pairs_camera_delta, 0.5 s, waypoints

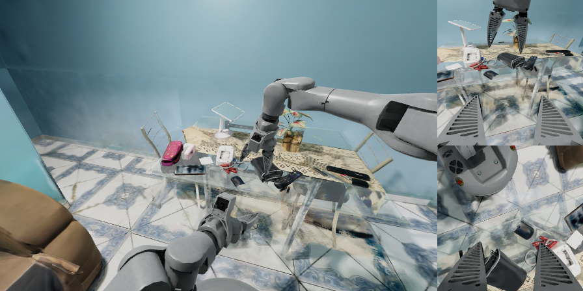R 153 87 765, -9 76 65, -82 -43 38, 109. L 71 222 619, 41 2 91, 89 24 -40, 119. Base. Camera 604, 1 -87 -50

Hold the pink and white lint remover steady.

R: rotation rx=+0.1 ry=+0.0 rz=+0.0 grip=-1 | L: position x=+0 y=+0 z=+0 rotation rx=+0.0 ry=+0.0 rz=+0.1 | base forward=+25 left=+5 turn_left=+1.6
